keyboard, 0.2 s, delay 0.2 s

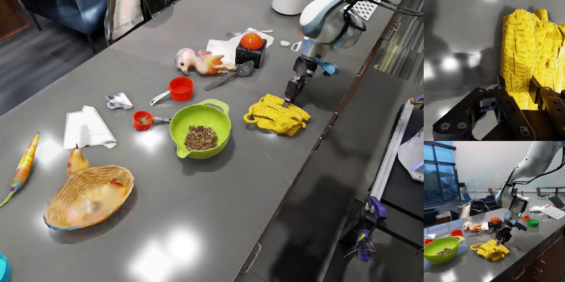R 270 718 709, -32 82 -47, -51 -56 -65, 37. Camera 743, 0 80 61, 100 0 0

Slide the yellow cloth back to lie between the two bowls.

> x37
